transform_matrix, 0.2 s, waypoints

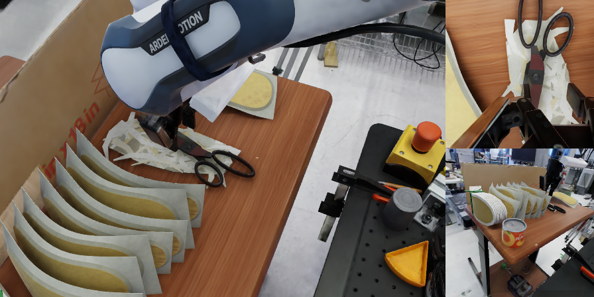R 611 -54 57, 2 0 -100, 11 99 1, 47. Camera 363 353 670, 23 -54 -81, -92 -40 0
matrix: -0.994 0.110 0.015 0.611 0.110 0.994 0.005 -0.054 -0.015 0.007 -1.000 0.057; gripper: 0.047

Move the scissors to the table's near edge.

matrix: -0.997 0.077 0.001 0.619 0.077 0.997 0.002 -0.054 -0.001 0.002 -1.000 0.046; gripper: 0.048
